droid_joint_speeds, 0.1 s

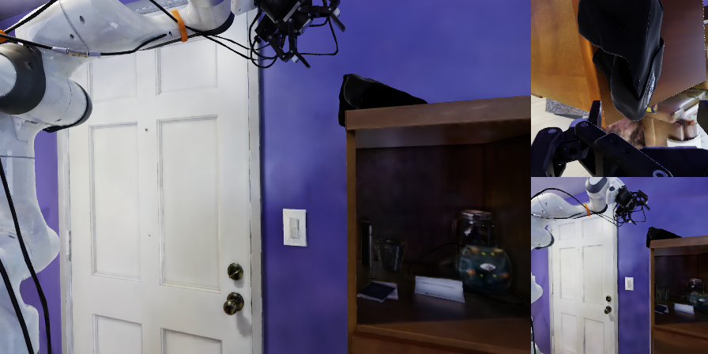R joints -48 -1 -3 -66 -7 105 119, 373 -514 535, 31 -58 -76, 6 -78 62, 88. Camera -150 -707 288, 84 55 -1, 55 -84 -1

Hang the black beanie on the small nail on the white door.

[0.05, 0.19, 0.10, 0.19, -0.45, -0.18, 0.19, 0.01]
